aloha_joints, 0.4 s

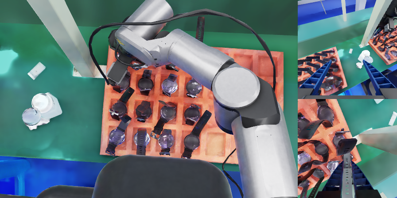R joints -84 -11 81 -45 93 -61 -14, 437 72 71, 3 19 -98, 41 89 18, 22. L joints 33 25 56 -125 -88 -77 -37, 240 422 234, 75 -28 -60, -37 -93 -2, 102. Camera 124 -11 1142, 18 1 -98, 7 -100 0
[0.571, 0.432, 0.981, -2.173, -1.540, -1.336, -0.638, 1.00, -1.471, -0.187, 1.421, -0.789, 1.619, -1.059, -0.236, 0.22]

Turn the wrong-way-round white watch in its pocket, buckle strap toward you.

[0.571, 0.432, 0.981, -2.173, -1.540, -1.336, -0.638, 1.00, -1.469, -0.189, 1.419, -0.785, 1.615, -1.061, -0.243, 0.00]
